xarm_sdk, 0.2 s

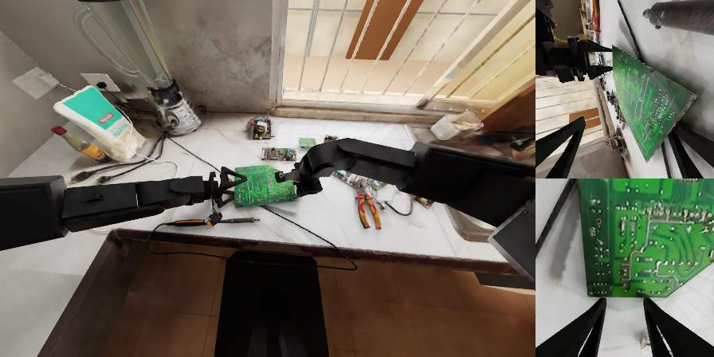R 452 -80 15, -2 19 -98, 99 16 1, 46. L 437 120 55, 30 -87 -40, -11 39 -92, 99. Base. Camera 218 24 492, 50 0 -87, 1 -100 0
right.set_servo_cartesian([451.6, -80.0, 15.3, 179.3, -10.9, 99.5])
right.set_gripper_position(394)
left.set_servo_cartesian([437.1, 119.8, 54.6, -113.7, 1.0, -161.3])
left.set_gripper_position(840)
base.move(0.0, 0.0, 0.0)

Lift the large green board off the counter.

right.set_servo_cartesian([450.1, -78.1, 18.5, 179.4, -11.5, 100.0])
left.set_servo_cartesian([437.1, 119.7, 54.8, -113.7, 1.0, -161.3])
left.set_gripper_position(849)
